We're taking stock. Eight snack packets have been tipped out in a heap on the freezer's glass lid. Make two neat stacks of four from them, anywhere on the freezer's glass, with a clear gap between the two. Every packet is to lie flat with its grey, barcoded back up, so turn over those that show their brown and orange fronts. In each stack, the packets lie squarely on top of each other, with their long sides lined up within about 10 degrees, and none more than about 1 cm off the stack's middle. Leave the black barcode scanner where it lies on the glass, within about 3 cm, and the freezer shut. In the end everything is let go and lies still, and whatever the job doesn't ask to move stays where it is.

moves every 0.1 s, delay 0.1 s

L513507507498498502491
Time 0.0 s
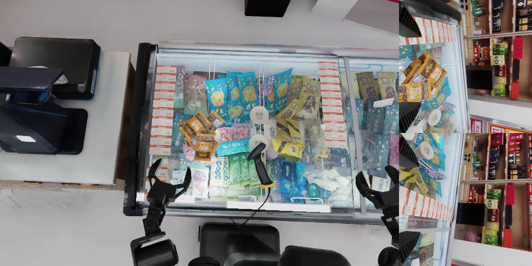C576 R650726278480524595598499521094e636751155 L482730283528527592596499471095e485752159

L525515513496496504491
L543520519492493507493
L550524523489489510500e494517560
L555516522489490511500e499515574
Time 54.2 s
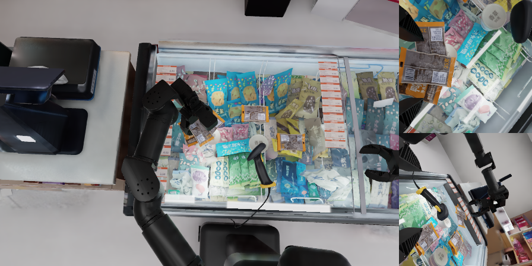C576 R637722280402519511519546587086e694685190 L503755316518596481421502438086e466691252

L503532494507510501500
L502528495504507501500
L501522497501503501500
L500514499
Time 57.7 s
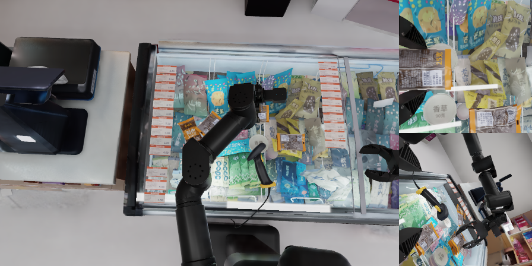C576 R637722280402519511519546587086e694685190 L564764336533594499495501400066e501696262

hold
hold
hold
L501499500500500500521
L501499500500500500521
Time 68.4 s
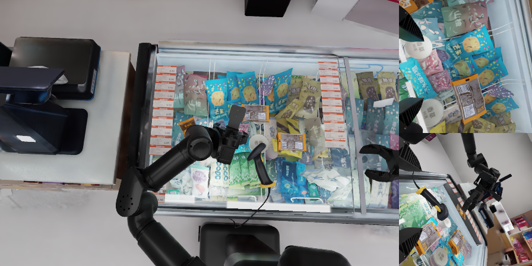C576 R637722280402519511519546587086e694685190 L530749314514587547596499473086e456704242

L443511503500471500500
L444511503500471500500
L447511503500473501500
L450510503500475501500e488495486
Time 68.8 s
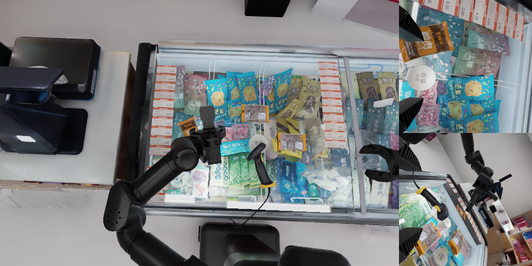C576 R637722280402519511519546587086e694685190 L503754316489587549598500522086e447705232

L464507502500482500500e491492491
L476504501500489500500
L490501501500495500500
L497500500
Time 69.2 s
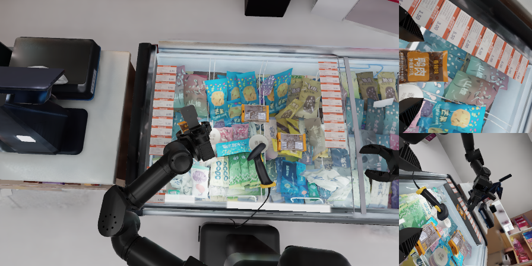C576 R637722280402519511519546587086e694685190 L492756317481587546592500540086e444704228

hold
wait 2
L498509503
L497518506
L496526506498500500500
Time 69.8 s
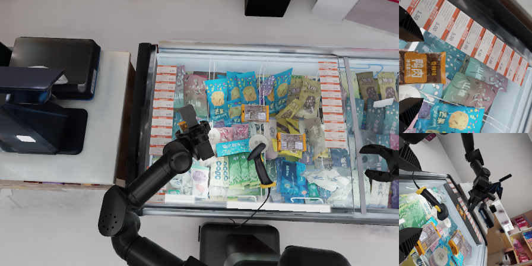C576 R637722280402519511519546587086e694685190 L491759318480587546592499540086e445705229

L496529505
L497525503
L499520500
L500512500e500498502
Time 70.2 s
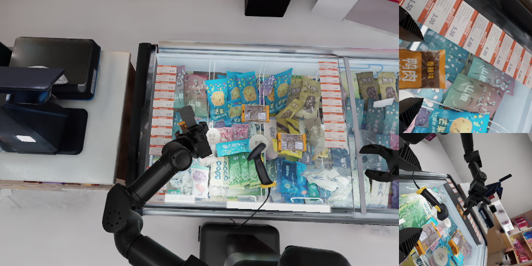C576 R637722280402519511519546587086e694685190 L491769320481587545592500540086e446707229

L499507499e499495502
hold
hold
hold
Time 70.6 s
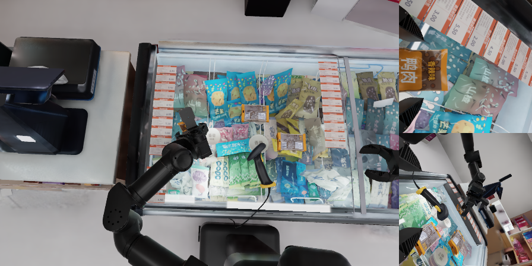C576 R637722280402519511519546587086e694685190 L490771320480587544592500540086e446707229

hold
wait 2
L501500501500499500471
L500500501500499500471
L500500500499500500477
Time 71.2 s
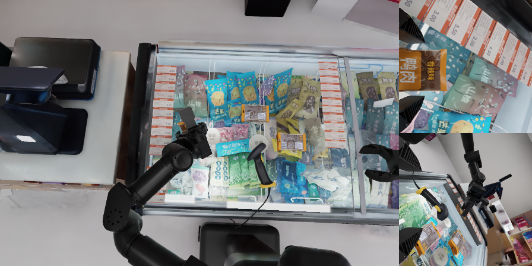C576 R637722280402519511519546587086e694685190 L491771320480587545592500540066e446707229

L499501500499500500490
L499501500500500500491
L500501500500500500491
L500500500500500500491
R491498498499501503500 L501485499
R482496497498503506500 L503470498501501499490
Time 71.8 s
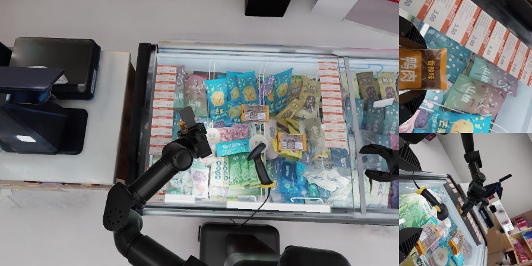C576 R636722280402518512519546587086e694684190 L490770320480588544592500540066e446706229

R473497493497503508500 L514458496506505493490
R469497491496504510500 L523456491509507488490
R464496489495504511500 L534462483512510484490
R461496488494504512500 L543468478514513480490
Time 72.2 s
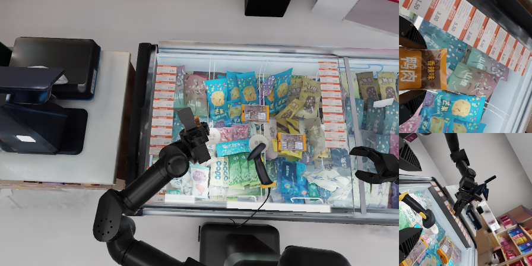C576 R623719278402503518517552583086e694681189 L500753316499583555593481530066e440700222

R459494488495504513500 L545473474514514479490
R459494489495505513500 L544472474514513480490
R460494489495505513500 L544473473514513480490
R459494488495504513500 L544474473514514479490
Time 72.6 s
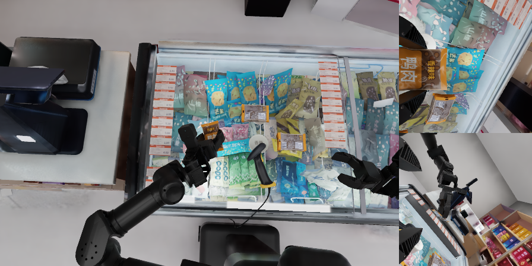C576 R606715274405486527513560579086e694683189 L519740306536563568585448503066e433694209

R459493489494504514500 L543476472513514480490
R460492489495504514500 L543476472513513480490
R462493490496504512500 L545475472513513479490
R464494492496504511500 L544476472513514479490
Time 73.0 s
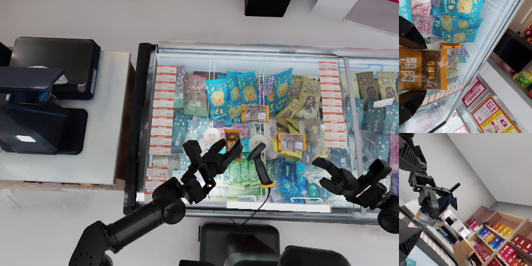C576 R590712271411471535507567574086e693694189 L538728296566532569563427474066e432693203

R467495494497503508500 L544476473513514479490
R470497495498501506500 L543477474512513479490
R475497497499500504500 L544476474512513479490
R478499499 L543476475513513479490e519551514
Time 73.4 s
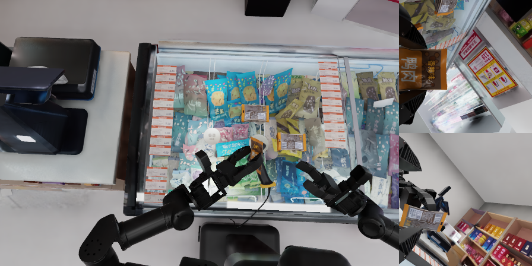C576 R579711270415465538504570571086e690707190 L555717286582499558534420450066e434702206

R482499500 L540477477513513479490e525554512
R484499500 L536479480511511480490
R488500500 L526485486508508487490
R491500499 L516490491505505492490
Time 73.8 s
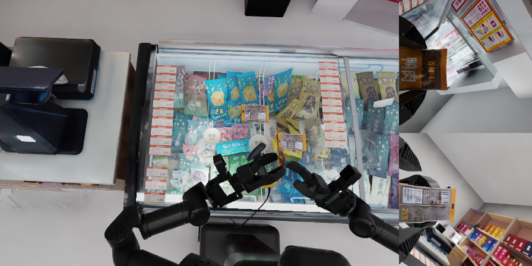C576 R571711270415464538503570571086e687716191 L572706275585464537499427432066e444721212

R494500499 L507495497502502496490
R496500500 L502499500
hold
hold
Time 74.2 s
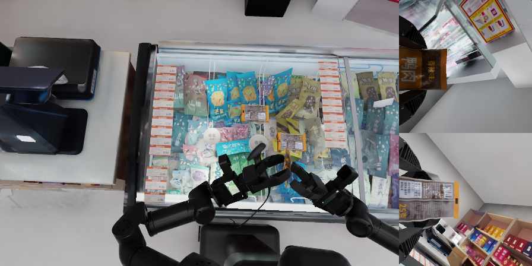C576 R569711270415464538502570571086e686718192 L574705275585460535495428430066e447725214

hold
hold
R500501500500500500471
R500500500500500500471
R500500500500500500476
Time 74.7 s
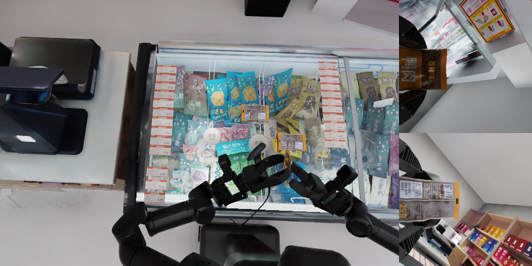C576 R569711270415464538502570571068e686718192 L574705275585460535495428430066e447725214

R500500500500500500489
R500500500500500500491
R500500500500500500491
R500500500500500500491 L500500499501500500521
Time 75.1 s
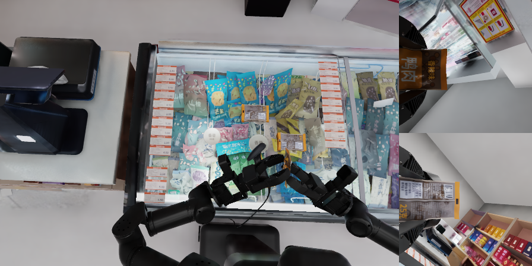C576 R569711270415464538502570571067e686718192 L574705275585460535495428430066e447725214

L500500499501500500521
L500500500500500500516
L500500500500500501507
hold
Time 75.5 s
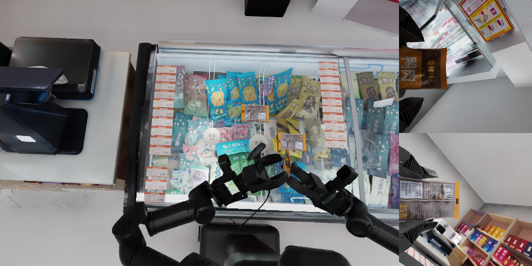C576 R569711270415464538502570571067e686717192 L574705275585460535495429430086e446724214

hold
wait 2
R510504503501499496490 L484500501
R521509506503497492490 L468500502
R525517516508494483490 L451501503
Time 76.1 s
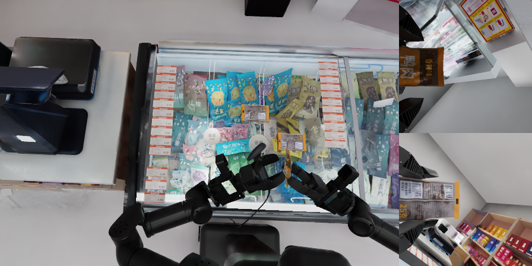C576 R573713270412468535504569572066e687714193 L567705275585460534495429430086e442718211

R523524522510491476490 L442500503
R523524528512490474490 L438501504
R521525529513489473490 L438501503
R520524530513489474490 L441503504
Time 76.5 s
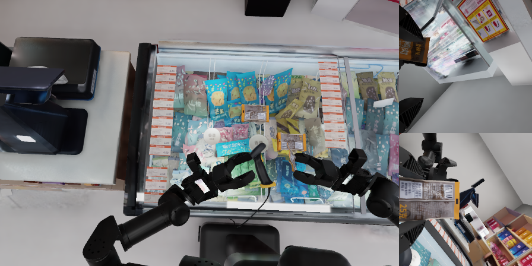C576 R581726278401500516514553584066e689707199 L542704275585459534494429430086e433699201

R520522531512490474490 L444503504
R519523530512490474490 L460503503
R518523528512489475490 L475503503
R518524527511489475490 L489502501
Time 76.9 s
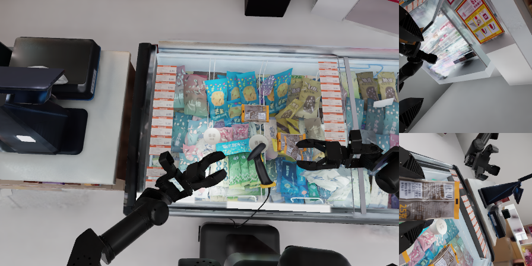C576 R589738290407537503515530594066e684708212 L525705276585460534495429430086e430686196

R518524527511489474490 L496502501
R517525526511488474490
R517526525511488474490
R514528521509491479490
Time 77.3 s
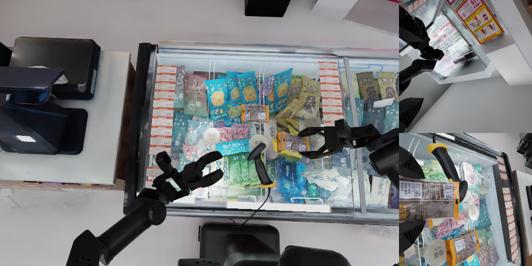C576 R598750301429571498506509599066e678707224 L524705277585460535495429430086e430685195

R510528517507492483490
R506527508503495490490
R501523502501498497490
R502517500
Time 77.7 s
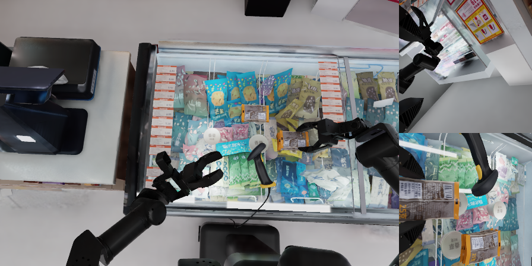C576 R600760305441581499500501600066e674707229 L524705276585460535495429430086e430685195

R500511499
R500504500
hold
hold
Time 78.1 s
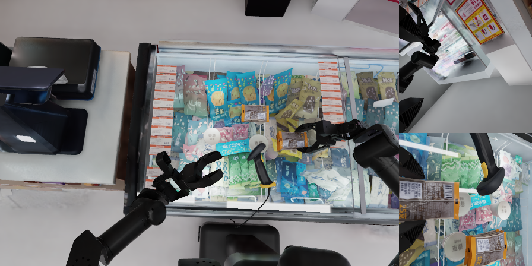C576 R600762305442581498500502600066e674708229 L524705277585460535495429430086e430685195

hold
R500501500500500500520
R500501500500500500520
R500500500500500500517
R500500500500500500508
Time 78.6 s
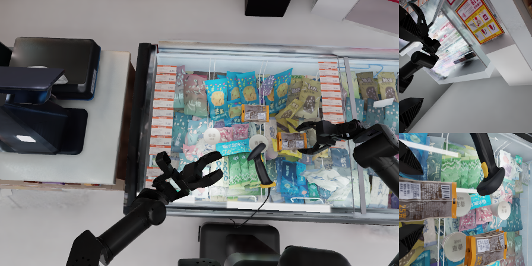C576 R600763305441581498500502600084e674708229 L524705277585460535495429430086e430685195

hold
hold
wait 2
R504485499
R509470499
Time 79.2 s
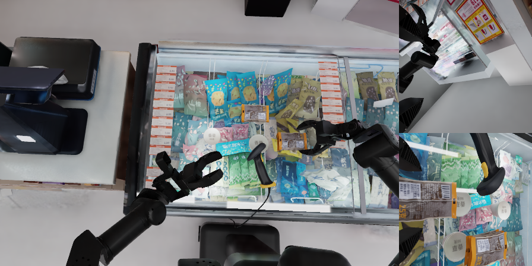C576 R601762304442581497499503600086e675706229 L524705277585460535495429430086e430685195

R525457502
R538454501
R547457502
R548461501
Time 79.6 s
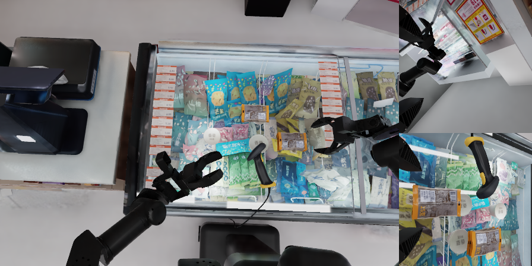C576 R614745304442581497499503600086e679701225 L524705277585460535495429430086e430685195

R536472501
R523481502
R510491501
R505495501
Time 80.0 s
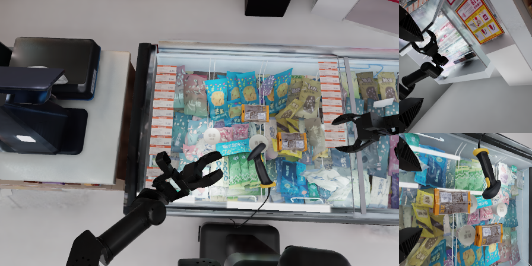C576 R625738304442581498499502600086e682697222 L524705277585460535495429430086e430685195

R501497500
R501498500
R500498500
R500498500
R500498500
hold
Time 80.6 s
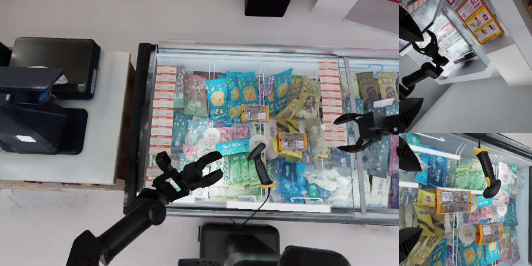C576 R625737304442581498500502600086e683697222 L524705277585460535495429430086e430685195

hold
hold
hold
hold
